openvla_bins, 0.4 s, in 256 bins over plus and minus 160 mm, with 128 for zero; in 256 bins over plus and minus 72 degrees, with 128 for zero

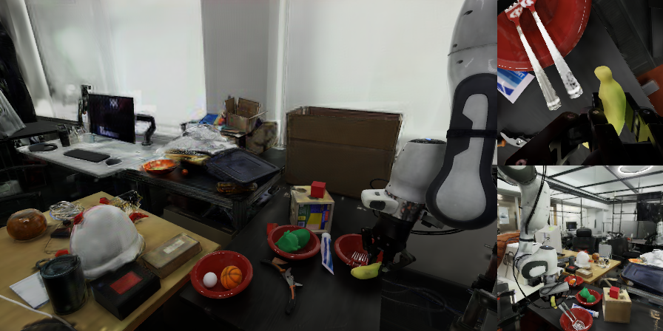R 331 268 646, -15 93 34, 44 37 -82, 26. Camera 586, 0 -94 -35

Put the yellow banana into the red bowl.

153 107 190 127 78 107 1
